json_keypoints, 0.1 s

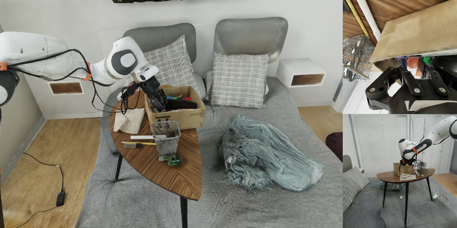R 836 13 75, 34 -44 -83, 61 78 -16, 36. Camera 462 -728 652, 38 72 -58, 88 -47 0
{"arm": {"points": [794.6, 65.2, 175.0, 818.6, -9.0, 79.5, 853.0, 34.9, 70.7]}}

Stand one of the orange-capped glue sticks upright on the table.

{"arm": {"points": [797.8, 61.6, 168.4, 825.2, -10.5, 72.4, 858.3, 33.8, 64.7]}}
